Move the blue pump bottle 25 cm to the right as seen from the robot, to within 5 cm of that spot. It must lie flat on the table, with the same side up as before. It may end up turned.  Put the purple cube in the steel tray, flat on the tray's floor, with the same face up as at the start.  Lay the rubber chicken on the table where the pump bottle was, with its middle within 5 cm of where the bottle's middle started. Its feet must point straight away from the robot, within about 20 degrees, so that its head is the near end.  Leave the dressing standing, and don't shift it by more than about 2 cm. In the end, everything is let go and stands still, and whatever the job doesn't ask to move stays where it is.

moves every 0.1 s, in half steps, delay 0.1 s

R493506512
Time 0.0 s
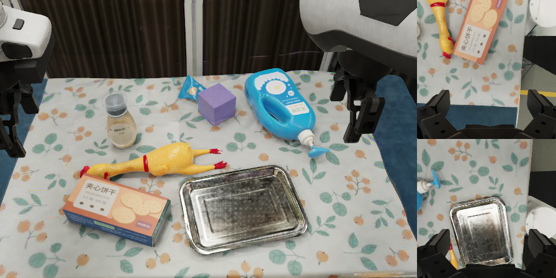C549 R553621356500600500501500400085e555536240 L427622353501600499505499400085e431537235

R486512526
R465528561500510500500
R453540584500518500500
R442548605501530498500
R439550610500540500500
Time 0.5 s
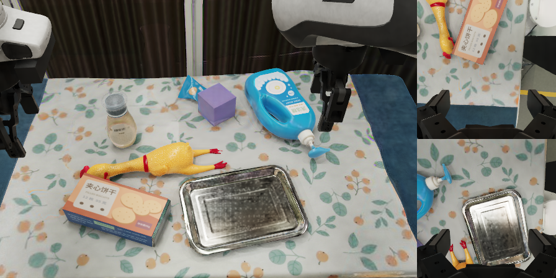C549 R545628370500600500491500400085e554532255 L427622353501600499505499400085e431537235

R438548612498540499500
R441550611498542499500
R442548612501542498500
R441548611501540498500
R442550609499540497500
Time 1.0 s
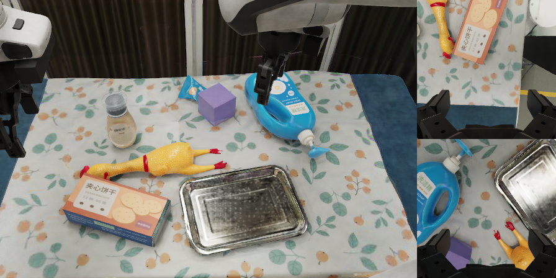C549 R529641399500600500453500412085e551531291 L427622353501600499505499400085e431537235

R440552613499542497500
R441556611498542499500
R442558608500540500500
R454564594499530497500
R459566580499522497500
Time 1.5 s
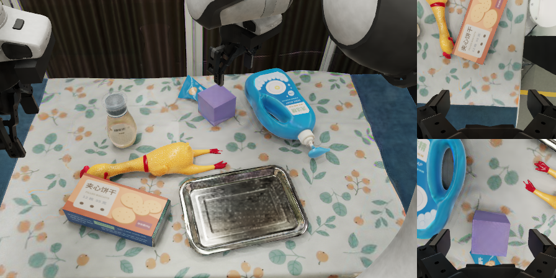C549 R513657427500600499424500436085e548545321 L427622353501600499505499400085e431537235

R475552546498512499500
R492536523
R503512504
hold
hold
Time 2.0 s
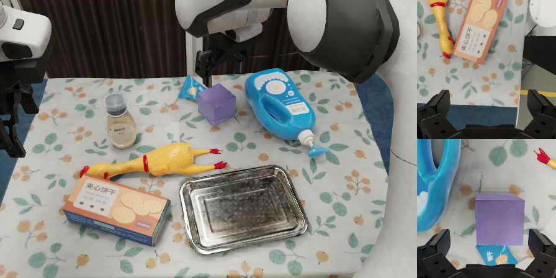C549 R509667436501600499419500441085e544555333 L427622353501600499505499400085e431537235

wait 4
R493510496
R484518492
R481542490503502499500
R485558490
R496560495
R500550500
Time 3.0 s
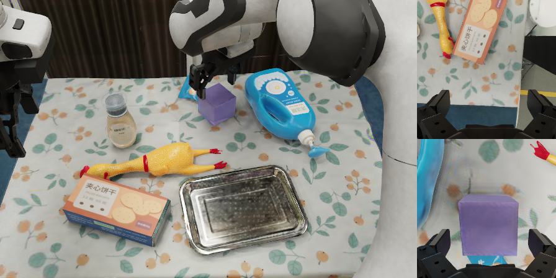C549 R505677433501600499419501442085e542558335 L427622353501600499505499400085e431537235

R503536504
R500536500
R499532502
R499526502
R499510502
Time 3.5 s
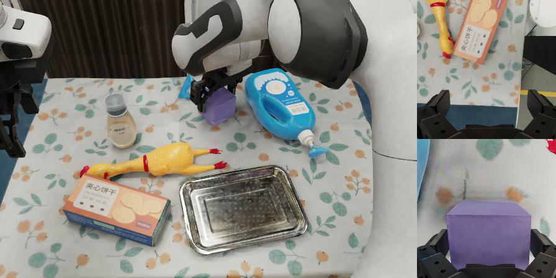C549 R505687434501600500418501442085e541562338 L427622353501600499505499400085e431537235

hold
hold
hold
hold
hold
R501500498500500500460
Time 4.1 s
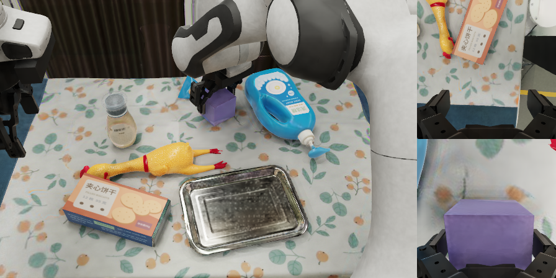C549 R505688434501600500418501442085e541563339 L427622353501600499505499400085e431537235

R501500498500500500460
R500500500500500500460
R500498500500500500460
R500500500500500500460
R500502500500500500460
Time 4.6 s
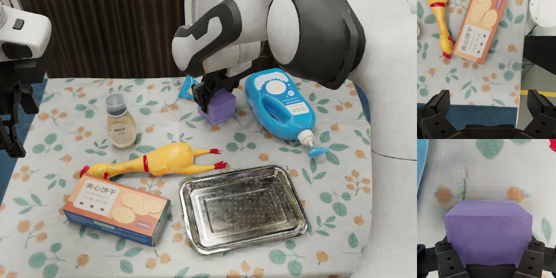C549 R505687434501600500418501442057e541562338 L427622353501600499505499400085e431537235

R500486500500500500460
R500470500500500500460
R505434478
R508410455
R518416412
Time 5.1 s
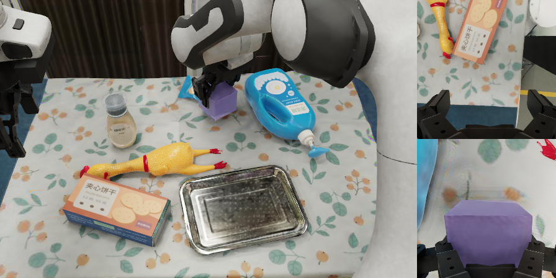C549 R506679431502600500418501442057e542557334 L427622353501600499505499400085e431537235

R526438387
R531472369
R529482370
R528494367
R530498368
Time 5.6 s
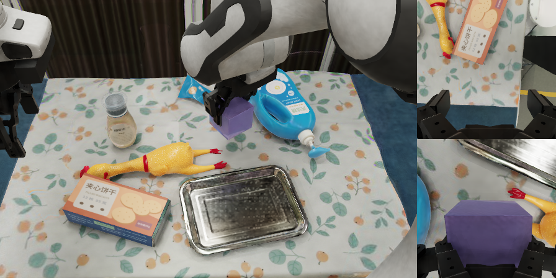C549 R514667397502600499418501442057e547537308 L427622353501600499505499400085e431537235

R530510371
R529518373
R526542384
R522560396
R511568438
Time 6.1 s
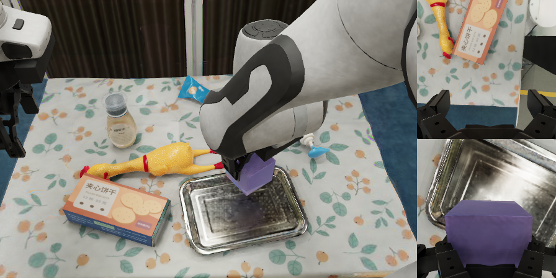C549 R521675365502600499419501442057e549531291 L427622353501600499505499400085e431537235

R504564475
R499544502
R500532504
R500508504
hold
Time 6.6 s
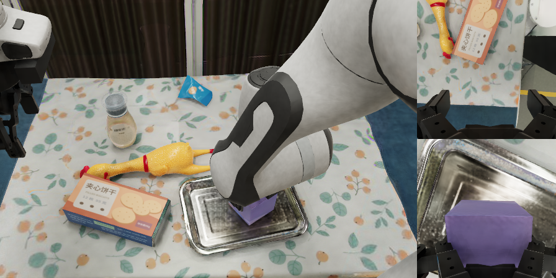C549 R522686361501600500418501442057e548533298 L427622353501600499505499400085e431537235

hold
hold
hold
R499498502497500501528 L511508508500500500493
R500498500497500501528 L520516518500500500493
R500498500500500500528 L548540542500498500495
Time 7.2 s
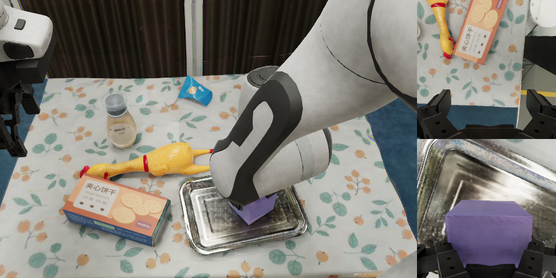C549 R522685362501600499418500442064e548533297 L429623354501600499505499400078e431536239

R500500500500500500521 L566554558500496500500
R501486498500500500512 L584566572500494500500
R500470500 L587566576502492501500
R502432508 L586568578502492501500
R504406514 L587570576500492500500
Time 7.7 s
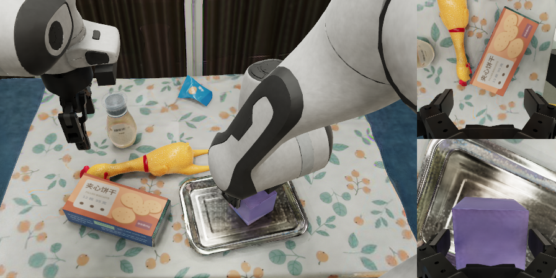C549 R522679362501600500418501442085e548531292 L450640371500600501510501401078e433530263

R512396545498504499500 L585574575500492500500
R517406570497508501500 L582578576500492500500
R526440604497508501500 L570580565499494502500
R527462619497506501500 L557578555499494502500
R528488626498506499500 L530558532
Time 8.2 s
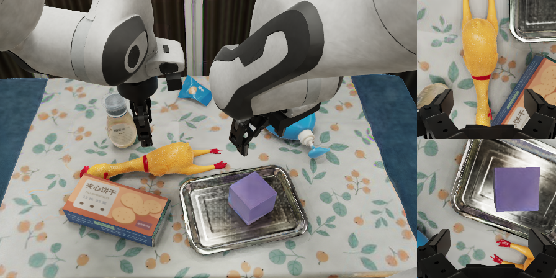C549 R527658383501600500415500447085e551531287 L469661388500600500517500401078e437532292

R527498628498506499500 L515538515
R528506626498506499500 L501512503
R527512628498506499500
R526524613
R522534598498504499500
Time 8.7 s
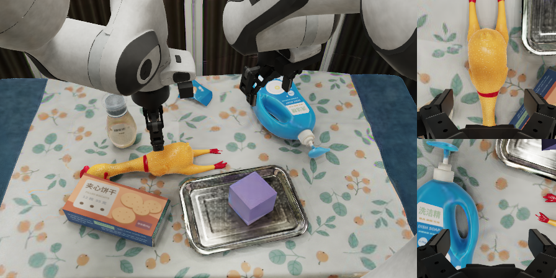C549 R534659413501600500412501452085e551537310 L471666390500600500517500401078e438534300

R511536556
R505530525
R499514502
hold
hold
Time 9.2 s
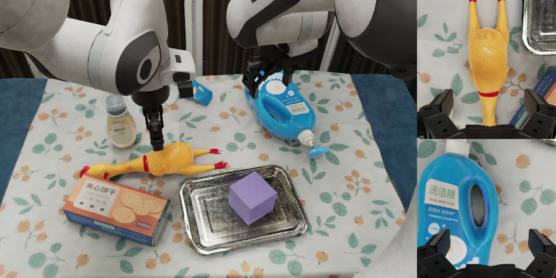C549 R536666424501600499412500453085e552544322 L471666390500600500517500402078e438535301

hold
hold
R499512497500498500460 L500516500
R497524494500496500460 L502530501
R495538493500492500460 L502558501
R494542494500492500463 L502572501
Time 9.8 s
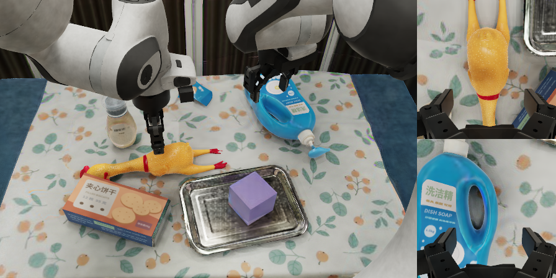C549 R536669423501600499413500451067e551545323 L471670390499600500517500402078e438536304

R496540498500494500472 L500566500
R500538500502496501482 L501550503
R502532501502498501492 L501536503
R502528501 L502538501
R500524500 L500538500
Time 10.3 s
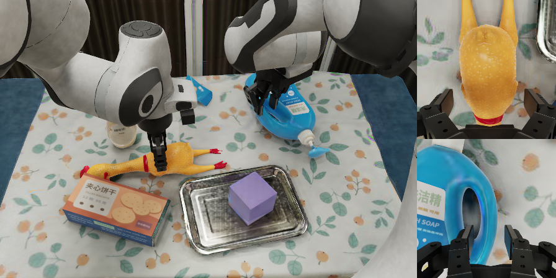C549 R535679422501600499415500448035e551549327 L471685390499600500517500401078e439541314

R499524502 L499532502
R501526503 L501514503
R501526503
R501524503
R499522502
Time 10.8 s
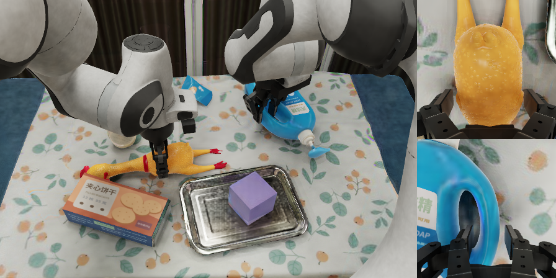C549 R535686422501600499415500448035e551551330 L472691390500600500517500401078e440544318

R499512502
R502504501
hold
hold
hold
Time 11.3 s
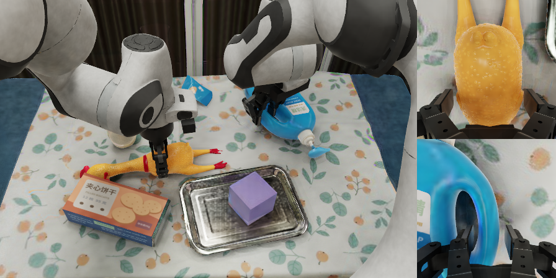C549 R535688422501600499415500448035e551553331 L471690390500600500517500402078e440544318

hold
R502500501500500500465 L500500500500500500460
R502500501500500500465 L500500500500500500460
R500500500500500500468 L500498500500500500460
R496500498500500500477 L500498500501500498460
R496498498500500500477 L500500500501500498460
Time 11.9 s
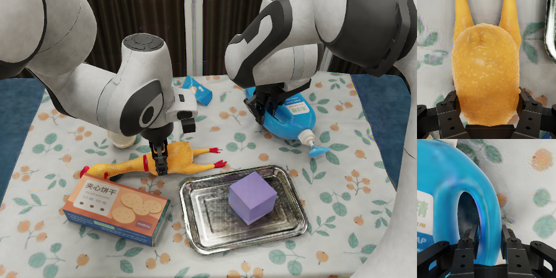C549 R536688422501600499415500448023e551553331 L471690390500600500517500401054e440544317

R496498498500500500477 L500502500500500500460
R496488498 L500486500498500499460
R496478498 L502472501498500499460
R506456501 L517438511500492500490
R518434505 L530416516500486500490
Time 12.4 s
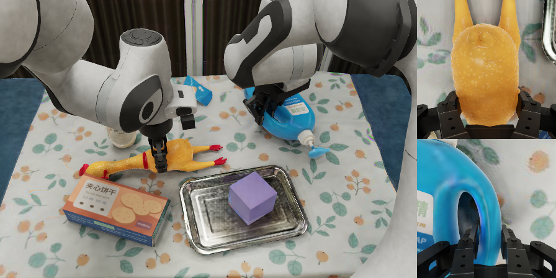C549 R535687421501600498415500448023e551552330 L472686391500600500519500402054e440543316

R555426511 L569418532500464500490
R582438508 L592436545500442500490
R605462506 L610466557499434502490
R607474507 L610482561497432501490
R602478509 L607494566500432500490
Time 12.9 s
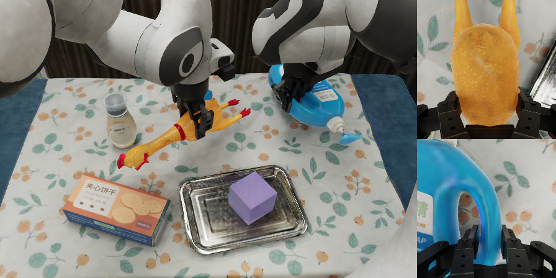C549 R553676422501600498415500448023e556547325 L493670401500600500561500421054e446543314

R602478509 L610496566500432500490
R605482511 L614502563499432502490
R607488512 L615504566499430502490
R604500513 L612516567499430502490
R602506514 L608526565500432500490
